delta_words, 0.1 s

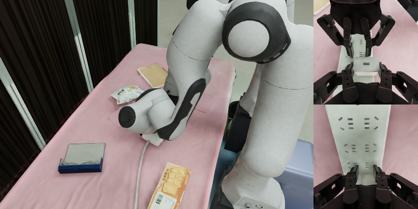R 39 777 694, -21 94 -27, 82 1 -58, 32. L 24 758 641, 36 77 53, 82 1 -57, 48. Camera 827, 0 69 72, 100 0 0

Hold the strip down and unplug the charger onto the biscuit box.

R right 7 down 13 away 1 ccw 1 tipright 1 L right 1 up 33 tipaway 0 close 40
